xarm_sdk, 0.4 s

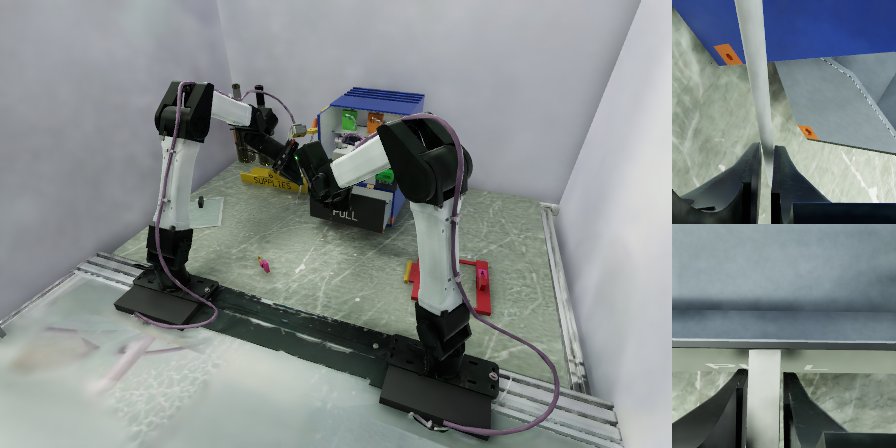R 330 4 119, 88 -1 -47, -3 -100 -2, 12. L 422 176 110, 19 -82 -54, -53 -55 65, 4. Camera -447 -266 627, 77 29 -58, 35 -94 0
right.set_servo_cartesian([329.8, 4.3, 119.0, -177.5, -61.8, -3.6])
right.set_gripper_position(118)
left.set_servo_cartesian([421.7, 176.2, 109.8, 129.7, -32.6, -10.8])
left.set_gripper_position(43)

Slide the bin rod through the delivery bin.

right.set_servo_cartesian([355.6, 5.5, 107.2, -181.3, -60.3, 0.4])
right.set_gripper_position(0)
left.set_servo_cartesian([421.8, 176.1, 109.8, 129.7, -32.6, -10.8])
left.set_gripper_position(0)
